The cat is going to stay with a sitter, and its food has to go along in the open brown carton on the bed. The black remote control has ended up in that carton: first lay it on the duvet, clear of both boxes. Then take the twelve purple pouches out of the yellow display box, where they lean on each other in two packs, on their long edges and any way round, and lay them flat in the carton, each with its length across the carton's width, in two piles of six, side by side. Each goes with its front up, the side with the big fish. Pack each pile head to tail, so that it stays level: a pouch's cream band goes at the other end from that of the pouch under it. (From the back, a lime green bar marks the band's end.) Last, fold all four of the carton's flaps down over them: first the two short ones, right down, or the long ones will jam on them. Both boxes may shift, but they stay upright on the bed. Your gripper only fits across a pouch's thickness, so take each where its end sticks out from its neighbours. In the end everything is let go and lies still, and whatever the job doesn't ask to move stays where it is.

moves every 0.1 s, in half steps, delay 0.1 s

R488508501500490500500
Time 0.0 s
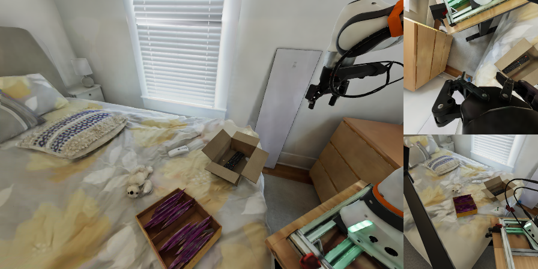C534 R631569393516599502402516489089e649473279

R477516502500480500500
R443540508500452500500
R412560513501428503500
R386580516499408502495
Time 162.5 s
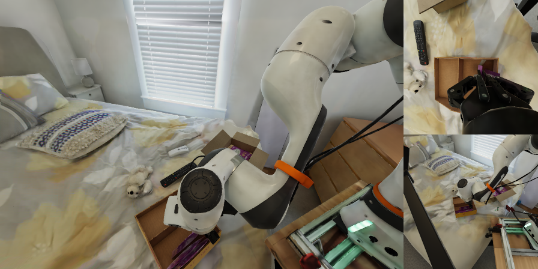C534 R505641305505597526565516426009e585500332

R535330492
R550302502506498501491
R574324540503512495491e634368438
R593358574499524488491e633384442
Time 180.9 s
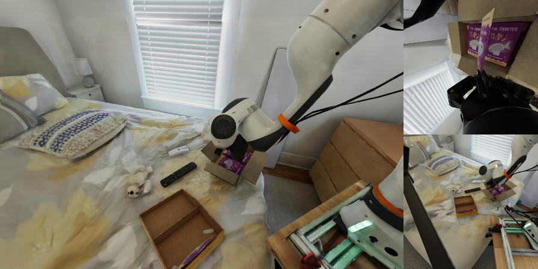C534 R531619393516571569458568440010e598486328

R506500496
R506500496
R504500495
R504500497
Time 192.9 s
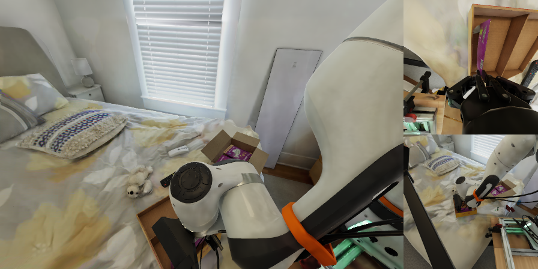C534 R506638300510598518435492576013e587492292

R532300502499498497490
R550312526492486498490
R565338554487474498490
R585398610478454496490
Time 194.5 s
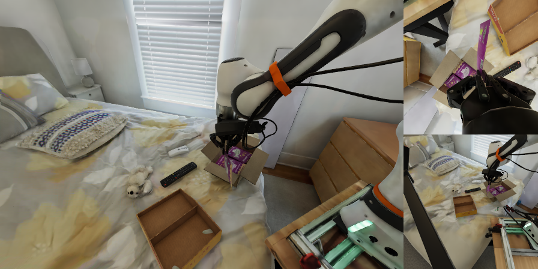C534 R531609370503600500401503485013e611476316

R546486560500456527490
R540484559497456534490
R543484558499462535490
R543486567496460540490
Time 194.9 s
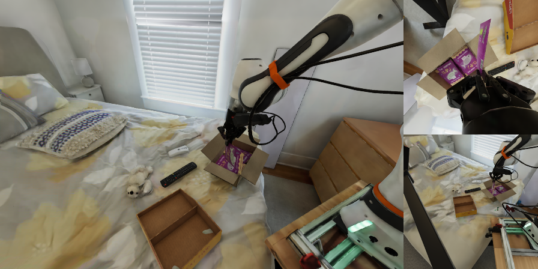C534 R534609380490599499407490466013e614476320

R546486571498460541490
R544486575493460543490
R537486571493464541490
R535490584486458547490
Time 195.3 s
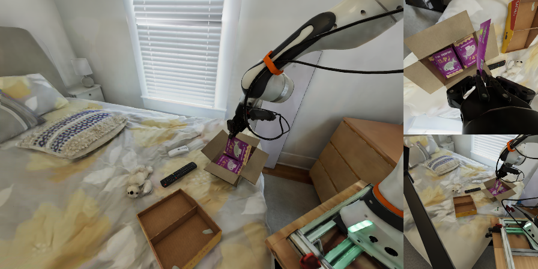C534 R542609394468594492420468448013e616476325

R520490570487464540490
R517502588480460546490
R519514603476456550490
R514544591475462543490
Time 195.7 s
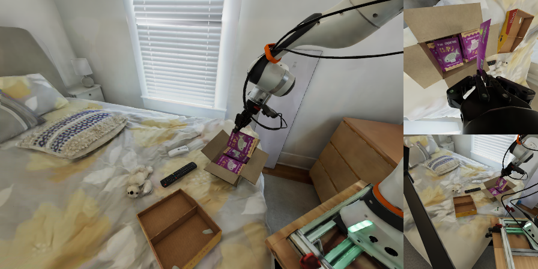C534 R546608404453586479438451439013e616479333

R511574583479470534490
R498580550486480520490
R483568521490486511490
R477536502493492505490
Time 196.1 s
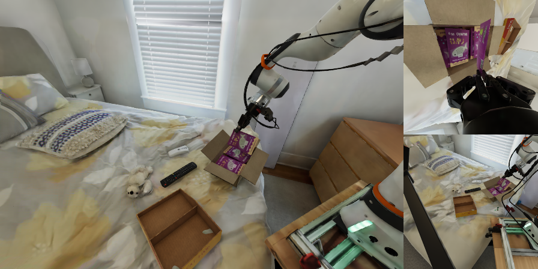C534 R551618416444575465455437437013e612490349

R478504496495496506490
R486482498496498505490
R494474499496498505490
R497476496496500505490
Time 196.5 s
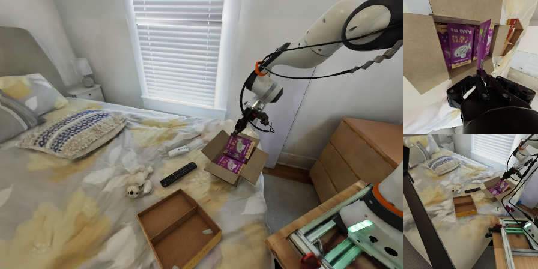C534 R548623416444574464457436436013e609495353

R498478495494500504490
R503482495
R503484495
R503488495
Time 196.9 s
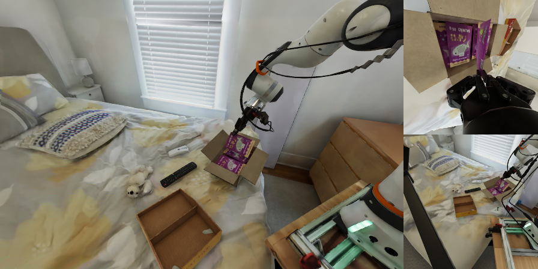C534 R548621416443573462458434437013e610495354

R501492494
R501496494
R501500494
R505502494
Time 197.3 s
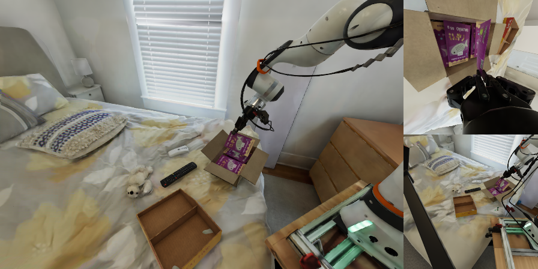C534 R547620416442572462459433438013e610494354

R507504495
R506504496
R505502498
R504502497
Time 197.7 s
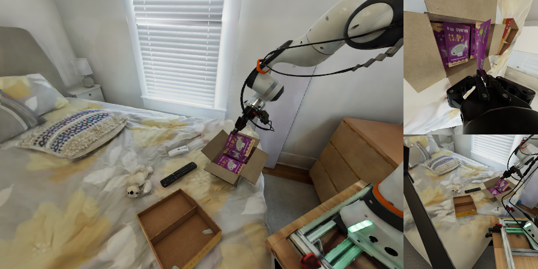C534 R548620416443572461458434438013e610494354

hold
hold
hold
hold
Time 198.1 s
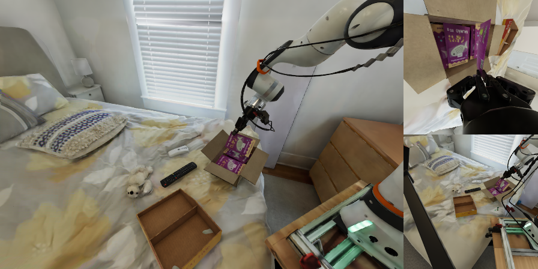C534 R548620415443572461458433438013e610494354

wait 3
R499510511502498501490
R497518516499496502490
R497540516
R498562519499494502490
R497566516501494503490
R495562515501494503490
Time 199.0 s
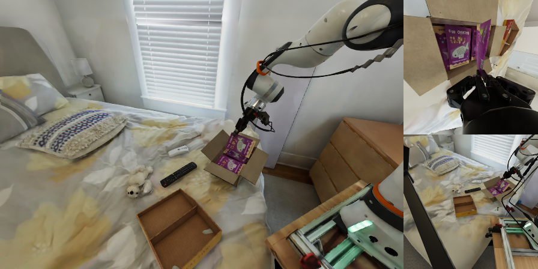C534 R549624415444572460458434438013e610496355

R490546515
R487528518502498505490
R487518518502498505490
R487516518502498505490
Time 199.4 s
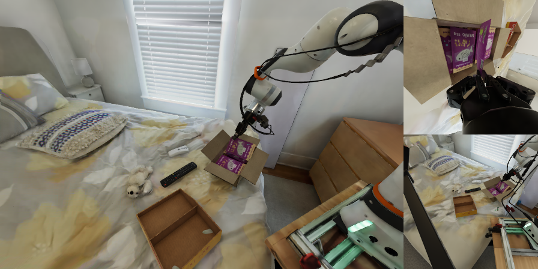C534 R550628415445573459458434438013e609498357

R487514518502498505490
R487514518502498505490
R488514516
R490512511
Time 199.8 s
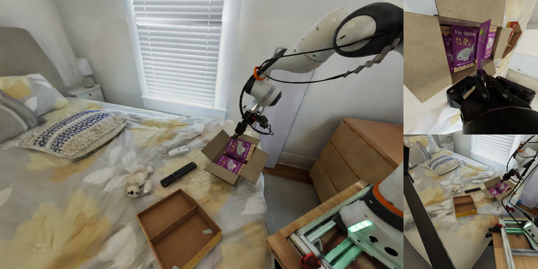C534 R549629416444573460459434437013e609499358

R490506506500500504515
R495500502498500504515
R496494498499500502515
R499492497499500502507
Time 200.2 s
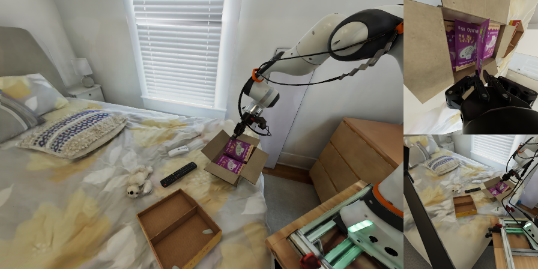C534 R548630418444572460460434437028e608501359

R500494496
R501494494
R503496495
R503496495
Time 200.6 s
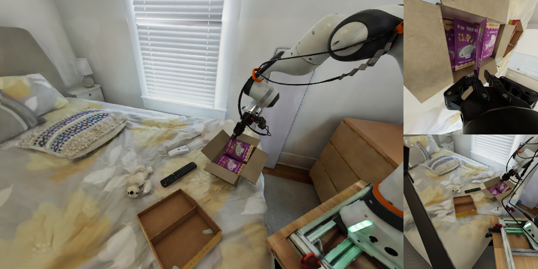C534 R548630418443572460461433437028e608501359

R504496497
R504496497
R504496497
R510482507
R515470514
R518434518
R519406516
R533406523496498494500
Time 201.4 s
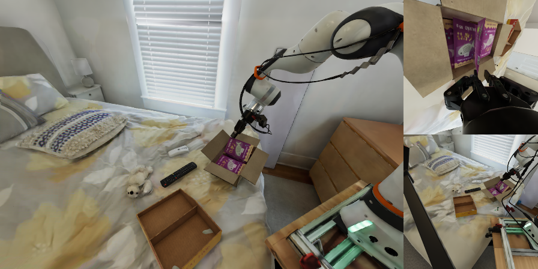C534 R549625419441570460462432437028e610500358

R549420528492494489500
R586476553485490486487
R616528576479486483487
R640578601474482481480
